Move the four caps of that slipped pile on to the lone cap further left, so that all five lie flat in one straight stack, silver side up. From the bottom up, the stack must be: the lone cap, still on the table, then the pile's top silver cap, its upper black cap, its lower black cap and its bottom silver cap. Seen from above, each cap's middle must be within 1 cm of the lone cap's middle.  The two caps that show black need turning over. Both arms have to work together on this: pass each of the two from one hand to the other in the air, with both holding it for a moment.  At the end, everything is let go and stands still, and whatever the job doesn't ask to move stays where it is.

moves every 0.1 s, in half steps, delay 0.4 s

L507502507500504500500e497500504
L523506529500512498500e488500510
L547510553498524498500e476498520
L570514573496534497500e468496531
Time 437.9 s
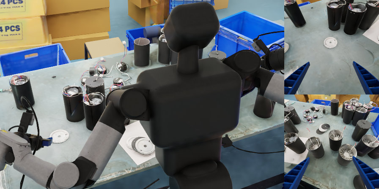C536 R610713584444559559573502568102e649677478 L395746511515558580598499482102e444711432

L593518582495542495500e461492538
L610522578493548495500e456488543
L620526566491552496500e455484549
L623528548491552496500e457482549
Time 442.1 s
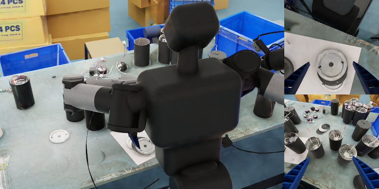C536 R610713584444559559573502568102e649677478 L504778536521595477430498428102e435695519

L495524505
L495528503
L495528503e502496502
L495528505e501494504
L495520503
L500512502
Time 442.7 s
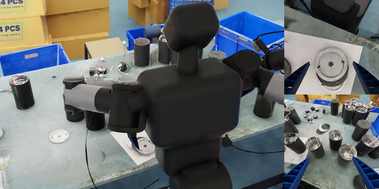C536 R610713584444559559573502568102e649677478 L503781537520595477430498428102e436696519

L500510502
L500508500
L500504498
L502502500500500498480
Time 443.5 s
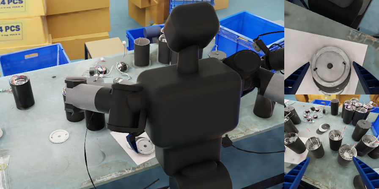C536 R610713584444559559573502568102e649677478 L502786537520595477430497428102e437697519

L502482498
L505466497
L485456493497490495490e473460489
L464454487491480492490e457456468
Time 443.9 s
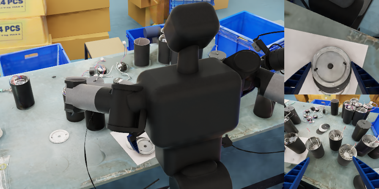C536 R610713584444559559573502568102e649677478 L502787537521595477431498428093e436697519

L438450481489472494490
L433442476490468490490
L433444478492466490490
L437446479492464490490
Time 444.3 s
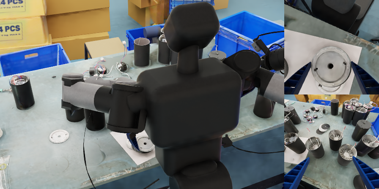C536 R610713584444559559573502568102e649677478 L502781536524594476432498426093e434693518

L445450480492464488490
L448452483494464491490
L458456486494466491490
L461460489494466491490
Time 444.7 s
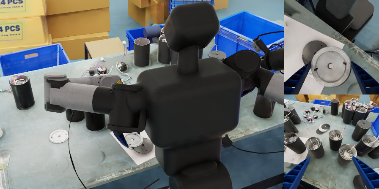C536 R610713584444559559573502568102e649677478 L487769530536590475453495412093e421682502

L470468495493470493490
L478474498495474493490
L490484500499486496490
L494496499
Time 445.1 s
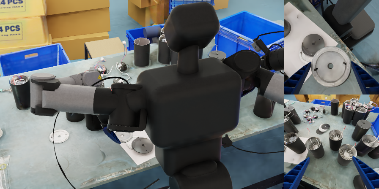C536 R610713584444559559573502568102e649677478 L477759527549585481476492403093e416673487

hold
hold
hold
hold
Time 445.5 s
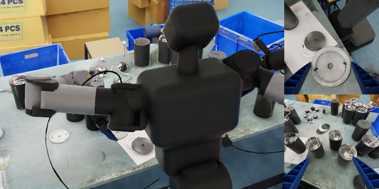C536 R610713584444559559573502568102e649677478 L473755526554583486490490401093e415669480

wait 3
L494506513500490500490e500502500
L469524547498462502490e499508496
L428548583495430503490e497516491
L383568601495408505490e498524487
L332584598496392509490e499528484
L290588574498386514490e500528480
L270582536497392516490e500526480
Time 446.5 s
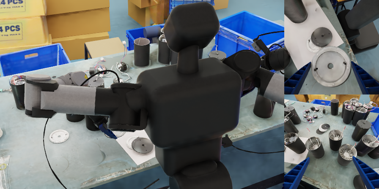C536 R610713584444559559573502568102e649677478 L468758533556583497511489401093e415670479

L276566503499404516490e502524480
L317546480501426514490e501518482
L386528478502458511490e500510490
L457512488501486504490e500504498
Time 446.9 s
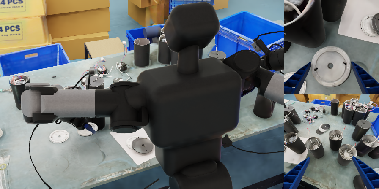C536 R610713584444559559573502568102e649677478 L431774552535587534579492439093e415674475

L494504497
hold
hold
hold
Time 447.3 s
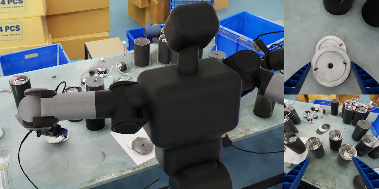C536 R610713584444559559573502568102e649677478 L399782550509588546598500480093e415678473

hold
R498502500e500502500
R496506501500498502500e500510502
R489512502501496504500e501520506
R485520505503496507500e499530508
R477526506503494509500e498540512
R468530509502492511500e499550518
R456534508502488513500e496558524
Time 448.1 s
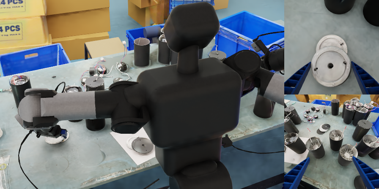C536 R610714584443558558573502569102e649678478 L398782550509588546598500480093e415678473

R443538510503486515500e493564529
R429540510503482515500e490570535
R415542509503478515500e486574544
R397540508505474517500e481576551
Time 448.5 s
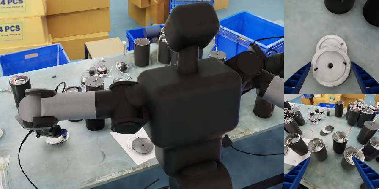C536 R605719585438554556570505572102e649685480 L399782550509588546598500480093e415678473

R379536505507470518500e473578558
R364532498507466516500e468578567
R350524490509460516500e460574574
R337516477512456514500e455568581
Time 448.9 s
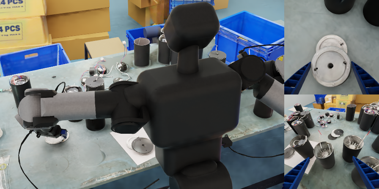C536 R592727587426547549559509580102e647699487 L399782550509588546598500480093e415678473

R329510466514452513500e448562588
R326500451519448509500e441554593
R325496434521444508500e432544598
R330492415526440505500e427534601
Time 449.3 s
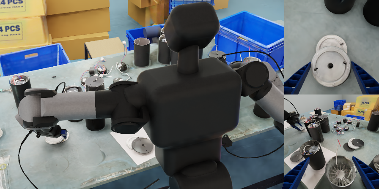C536 R565735586412536531537509593102e641714501 L398782550509588546598500480093e415678473

R341494401528438501500e421522600
R356496387533436500500e417512599
R375502378537436498500e414500594
R397512372540436495500e413488590
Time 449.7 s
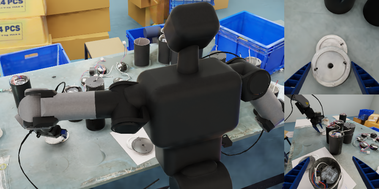C536 R530737576404528501500498600102e629726519 L398782550509588546598500480093e415678473

R419524374544436492500e410478586
R442536380546436490500e411468580
R464548394549438488500e412460572
R485560412551440487500e416454562
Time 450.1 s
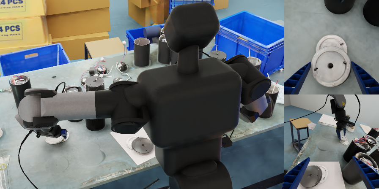C536 R500737554412533466457475587102e613728539 L398782550509588546598500480093e415678473

R502568431553442487500e419448555
R514574454553444485500e423446545
R525574476553448485500e428444538
R529572499551454485500e436442531
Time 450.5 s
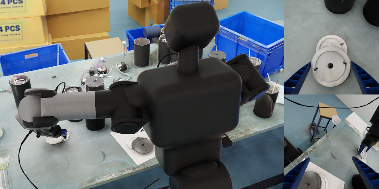C536 R487746528439558445420456541102e593721557 L398782550509588546598500480093e415678473

R531568518549458484500e441444524
R533560534549460486500e446446519
R531550544545464488500e453448514
R530540550541470487500e459452511
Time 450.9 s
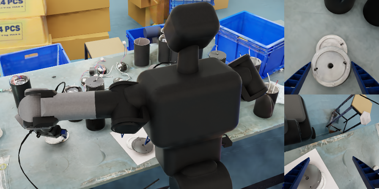C536 R491761520467582454410458490102e578710565 L398782550509588546598500480093e415678473

R525532553537474488500e464458506
R520524550530478491500e471466503
R515516543524484492500e479472502
R512510533517488495500e484480501
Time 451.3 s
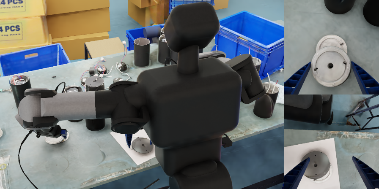C536 R496772525483595474413474458102e568701569 L398782550509588546598500480093e415678473

R507506519511492498500e492488501
R503502509e496494499
hold
hold
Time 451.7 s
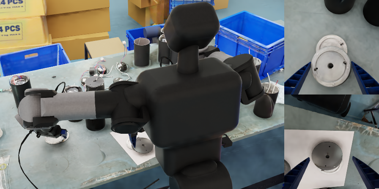C536 R501778536493600495420492440102e562694570 L398782550509588546598500480093e415678473

hold
hold
R498506502498500498500 L504504511
R498512502497500495500 L506506523
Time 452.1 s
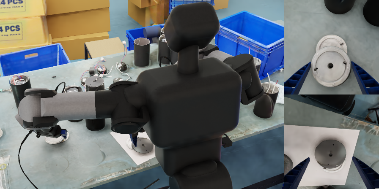C536 R502778538494600498422494438102e561692570 L398782550509588546598500480093e415678473

R498516502497500493500e478478498 L509506528
R500512500e478468500 L505502517
R498512510501500494500 L505506515
R499518506497500491500 L505512519
R497516504497502495500 L509512518
R500518502e489490496 L506514513
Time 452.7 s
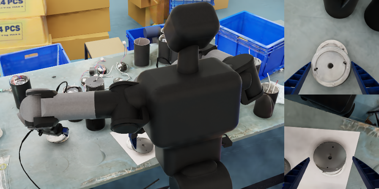C536 R501780537497600496422495438102e559691570 L400783554509588547598501481093e415680476

R500524500e489490496 L504520511
R499518508 L503518505
R500512502 L502512500
R500506500 L498506498
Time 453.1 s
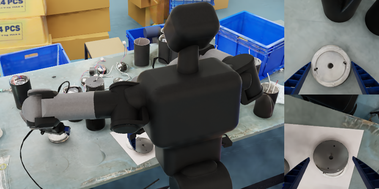C536 R501783539501600495422497438102e556690569 L400785558509588547598500481093e415682478

R500506498 L500504498
R500504500498500500481 L500502498500498498514
R500502498498500500481 L500502500500500498509
R500502498500500500490 L500502500500500500506
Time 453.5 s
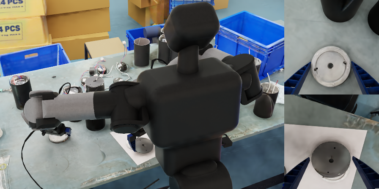C536 R501786539501600495422497438102e555689568 L401788559509588546598501480093e416685480

R500502498500500500491
R500500498500500500491
hold
R502482498 L498482500
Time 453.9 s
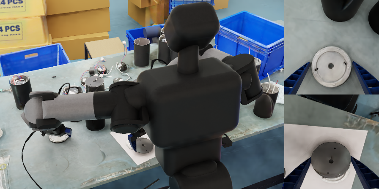C536 R500787539501600494422497438093e555689568 L401789559509588547598500481100e416685480

R503464496 L498464500
R494456501501494508490 L506454499495494491500
R487456502499488518490e526464523 L517456495489490480500
R483452503497484526490e542464528 L524448500488486476500
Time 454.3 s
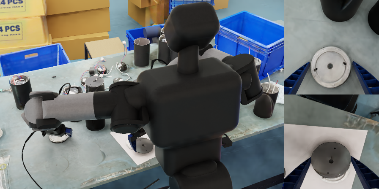C536 R501787538501600494422497438093e555688568 L401788559509588546598500481101e416685480

R482448507501482529490 L526440505488482474500
R479448506501484531490 L530438505489484472500
R476446508501484531490 L532440504489484470500
R475448514501486529490 L534440504489482470500
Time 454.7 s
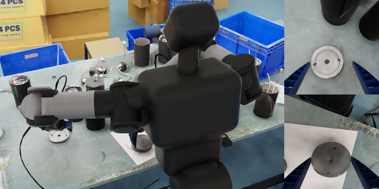C536 R499779537493599493426490434093e559684571 L404780558516589542599489487101e415680479

R473450516501486529490 L536442504487484471500
R471450517503488531490 L540442505487486469500
R470448519503488531490 L541442507489484470500
R468448519503488531490 L544444506489484470500
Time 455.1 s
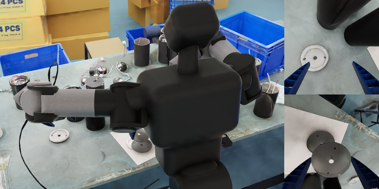C536 R495768539472596491439475425093e569679576 L411768558530588536594467502101e415676480

R466448522505490531490 L544444504491486468500
R468450521507492532490 L544444504491486468500
R466448522507492532490 L544444502489486468500
R466448518507492532490 L547444500491488468500
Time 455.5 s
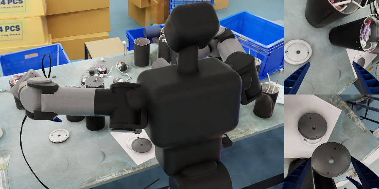C536 R488758542453587489454464419093e580677578 L420756558546583532583447517101e415674482

R464446522507494532490 L545446498491488468500
R467446516507494532490 L548446494490488466500
R466444518509496532490 L548446492490488466500
R467444514509496532490 L547446488491488468500
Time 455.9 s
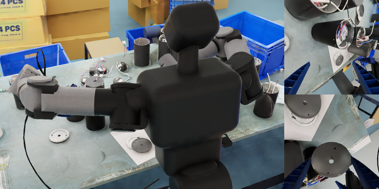C536 R480747546434574488469459414093e588678579 L429744558562572533565430529101e415672482

R468440511508496534490 L545446486492490466500
R468440509508498534490 L544448483492490466500
R470440507508500534490 L544448481492488466500
R470434497508500534490 L541446477492488466500
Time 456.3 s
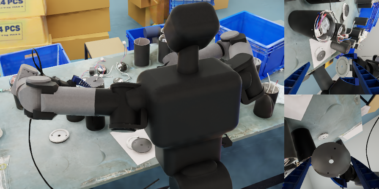C536 R473735550419557489483459411093e594683578 L440732557575556535543419540101e415671479

R472432495508500534490 L539446474492490466500
R478438488507500532490 L531454475493490470500
R482448489506502525490 L527460476494492475500
R489470492503500515490 L513482486496496487500
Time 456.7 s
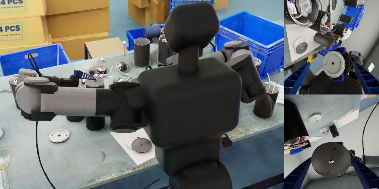C536 R466723551407536491495463407093e597693575 L449720554584537539517413547101e415668474

R497488495e500520488 L503500494
Re501512492
R499498504
R499498504
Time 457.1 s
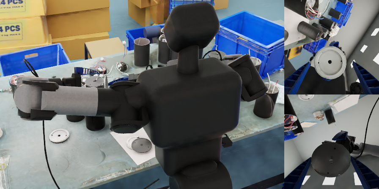C536 R462711549402517493501468405093e597704570 L455710550588522543497414550101e416663468

hold
hold
hold
hold
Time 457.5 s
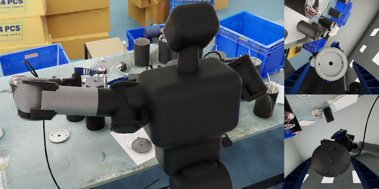C536 R461711549402516492502468405093e597706569 L455710549588521543496414551101e416663468

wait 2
L512500500
L524498500
L528498501
L528498501
Re500516490 L518498501
Re500518488 L512498502
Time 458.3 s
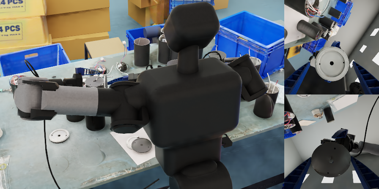C536 R461711549402516493502468405093e597706569 L457710549588521543496414551101e416663468

L509498504
L506498501502500500482
L500498502502500500482
L500500502500500500490
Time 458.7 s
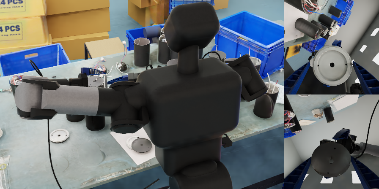C536 R461710549402516492502469405093e597707568 L462710549588521543496414551101e416661467

L500500500500500500490
L500500500500498500490
hold
hold
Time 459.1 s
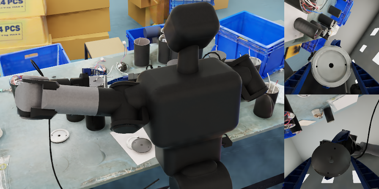C536 R461711549402516493502468405093e597708567 L463710549588521543496414551093e416661467

R500498500500500500514
R500498500500500500511
R500500500500500500507
hold
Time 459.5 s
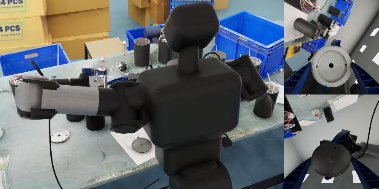C536 R461711549402516492502468405093e598708567 L463710549588521543496414551093e416661466

hold
hold
hold
hold
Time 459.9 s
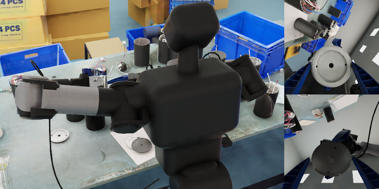C536 R461710549402516493502468405102e598708567 L463710549588521543495414551093e416661466

R511494498 L488492500
R522486500 L478486500
R542472503 L459472501
R556464506 L445460500
R536476504 L463474502
R511492504 L492492501
R502498500
hold
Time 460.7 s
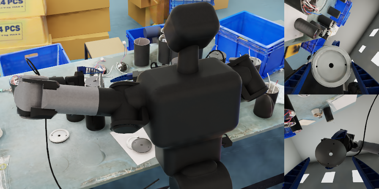C536 R466707549402516492502468405102e602706568 L459707549588521543495414551093e416660466

hold
hold
hold
hold
